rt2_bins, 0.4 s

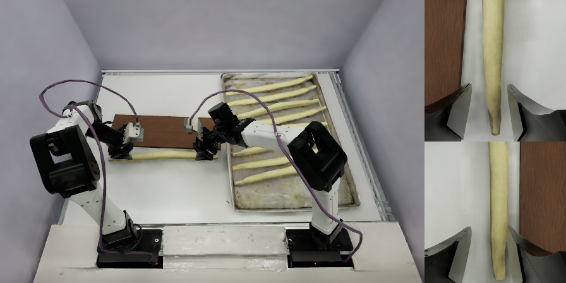R 301 93 65, -2 80 -60, 100 -2 -7, 46. L 309 338 64, 6 -59 -80, -99 -11 1, 47. Camera -109 45 859, 50 -1 -87, -1 -100 1

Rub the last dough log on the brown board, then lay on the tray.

0 128 130 124 128 128 128 115 128 129 124 128 128 128 116
